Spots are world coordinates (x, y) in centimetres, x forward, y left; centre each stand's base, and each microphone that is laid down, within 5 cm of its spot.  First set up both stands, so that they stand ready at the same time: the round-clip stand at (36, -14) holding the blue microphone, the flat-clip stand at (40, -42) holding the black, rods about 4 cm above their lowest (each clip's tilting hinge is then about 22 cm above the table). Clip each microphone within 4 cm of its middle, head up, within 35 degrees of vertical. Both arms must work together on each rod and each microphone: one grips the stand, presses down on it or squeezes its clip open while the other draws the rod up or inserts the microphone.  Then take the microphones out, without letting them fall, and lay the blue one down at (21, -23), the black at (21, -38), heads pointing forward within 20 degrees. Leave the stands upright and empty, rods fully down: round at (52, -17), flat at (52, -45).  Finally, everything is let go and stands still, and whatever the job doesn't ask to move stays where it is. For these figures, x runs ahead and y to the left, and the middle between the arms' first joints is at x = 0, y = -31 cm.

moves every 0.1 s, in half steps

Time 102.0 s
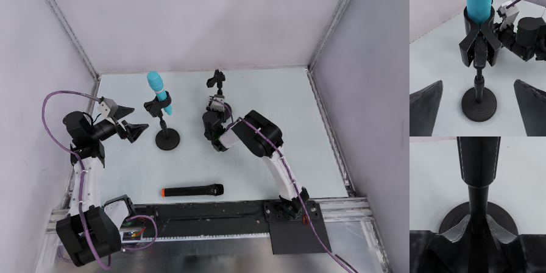C561 R518721418523507597597495478017 L444670368574507567567498426085

R508508508506504504490
R510514507
R510512507
R510512505
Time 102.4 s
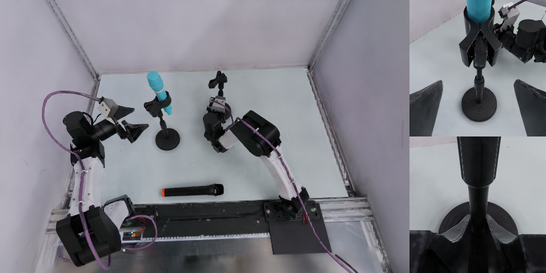C561 R518721418524504597597499476017 L444670368574507567567498426085

R508510504
R508510504496502494490
R510512505496502494490
R510512505496502494490
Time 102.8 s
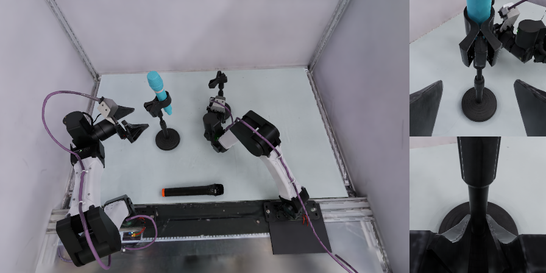C561 R518721419524504597597500476017 L444670368574507567567498426085

R510508503494500492540
R510506501494500492540
R514494501496504496540
R514478499502506500509
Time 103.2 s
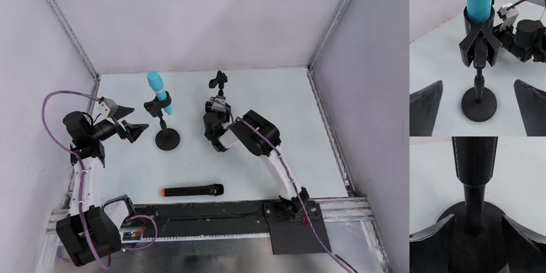C561 R519722419525505597597497475058 L444670368574507567567498426085

R509474474504510502505
R507470450504512504500
R489468413502506502500
R468464382502498500500
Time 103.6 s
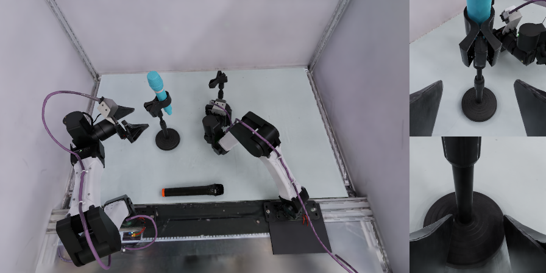C561 R520724413529506596596493472061 L444670368574507567567498426085

R460452392504492504500
R466452416506494506500
R490458455507500510500
R509466480506504508500
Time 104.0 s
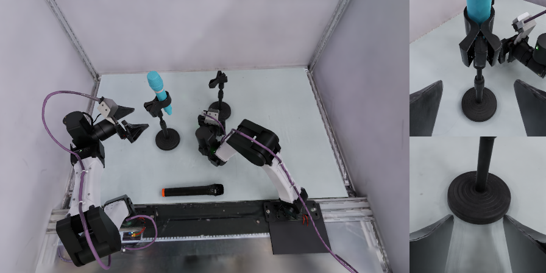C561 R513721401523506597597492477061 L444670368574507567567498426085

R513470489506504508500
R509470488506502508500
R509470490506502508500
R509470490506502508500
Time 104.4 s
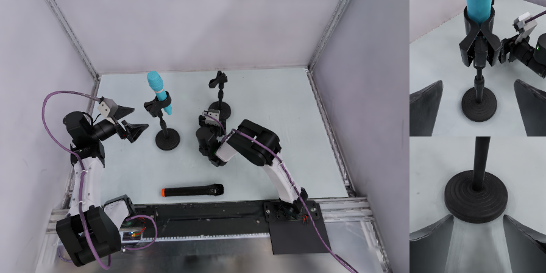C561 R513721401524506597597491477061 L444670368574507567567498426085

R504470492505502510500
R500476496506502508500
R500488498
hold
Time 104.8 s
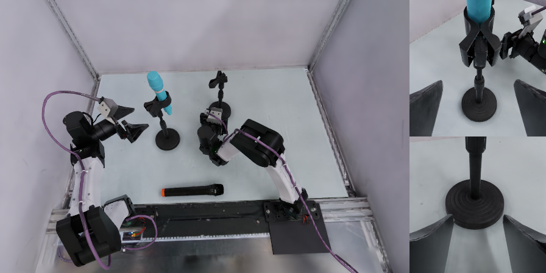C561 R514716400525504597597497475061 L444670368574507567567498426085

R500508498
R500508498
R498508498
R500508500
R498506500
R498506500
R498506500
R498506500
R498506500
R470498502488464495524 L500494498492490498477
R442490503480430491524 L498488496486480495477
